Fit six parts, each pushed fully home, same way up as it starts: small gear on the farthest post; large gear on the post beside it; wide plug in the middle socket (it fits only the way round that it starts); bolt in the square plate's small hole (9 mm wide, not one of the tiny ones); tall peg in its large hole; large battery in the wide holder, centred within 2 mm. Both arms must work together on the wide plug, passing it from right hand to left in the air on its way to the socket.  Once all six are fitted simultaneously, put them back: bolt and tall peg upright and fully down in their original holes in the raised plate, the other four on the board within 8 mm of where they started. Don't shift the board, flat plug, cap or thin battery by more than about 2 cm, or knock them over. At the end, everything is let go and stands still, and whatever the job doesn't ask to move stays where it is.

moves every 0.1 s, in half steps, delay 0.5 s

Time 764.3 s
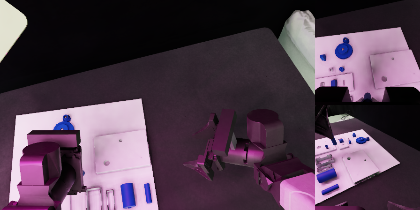C562 R520668305414541530533500594073 L452668292501574567600498500014

L451512446489484501490
L450516441487484500490
L460526451484488499490
L481532468484496499490
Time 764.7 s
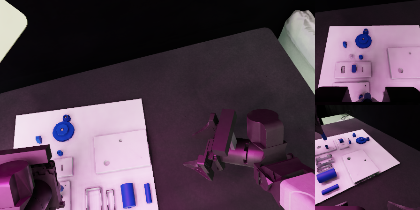C562 R520668305414541530533500594073 L440667281491576565599499515014

L492536478484500499490
L496538482484500499490
L495534484484500499490
L496526488486500497490
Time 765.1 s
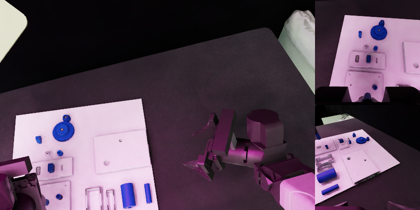C562 R520668305414541530533500594073 L433669275486578561597499523014

L496524488488500498490
L495520490490500499490
L497518491490500499490
L496518492490500499490
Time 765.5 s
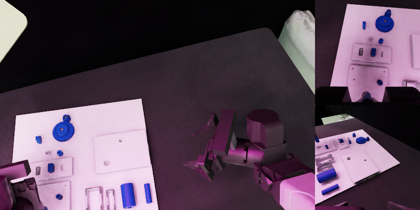C562 R520668305414541530533500594073 L431675272486583554597500525014

L496516492490500499490
L496510494494500500490
L496502494
L495498496
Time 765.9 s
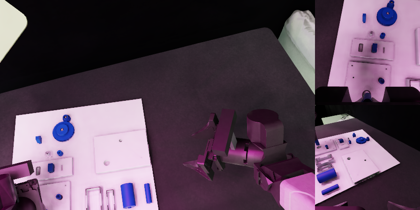C562 R520668305414541530533500594073 L431678271487585550597500526014

L495498496
L495498496
L495498496
L495498496
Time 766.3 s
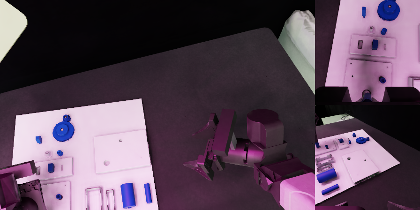C562 R520668305414541530533500594073 L431681270488587547597500526014

L497498497
hold
L499496502
L499496502
L499496504
L499496504
L499496504
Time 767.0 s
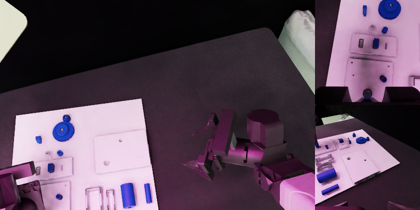C562 R520668305414541530533500594073 L430681269488588546597500525014

L499496504
L499496504
L499496504
L499496504
L499496504
L499496504
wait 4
